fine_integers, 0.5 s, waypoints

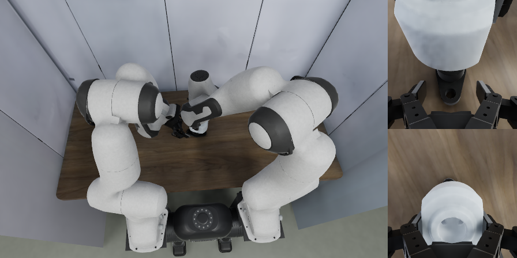R 391 -14 119, -2 1 -100, -94 35 2, 67. L 399 40 35, -12 -69 -71, -99 17 0, 66. Camera -190 35 1110, 48 -2 -88, -7 -100 -2
39082,-1384,11898,17853,-25755,-266,6735,39865,3967,3504,15891,-18861,6521,6647

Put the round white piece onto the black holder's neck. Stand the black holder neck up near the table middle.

39233,-313,11159,17717,-25900,69,2740,39929,3737,2545,15866,-18837,6466,6165
